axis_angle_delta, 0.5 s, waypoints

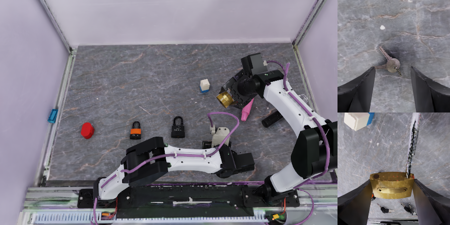R 351 -167 144, 43 19 -88, -64 -63 -44, 57. L 150 -105 32, 66 3 -75, 0 -100 -4, 50. Camera -160 37 979, 47 3 -88, 0 -100 -3

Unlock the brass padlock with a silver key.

right rotation: -0.73 0.31 -0.61 0.1; gripper: 4.1
left position: -1.5 -0.2 4.7; rotation: -0.77 -0.63 -0.04 0.9; gripper: 5.0
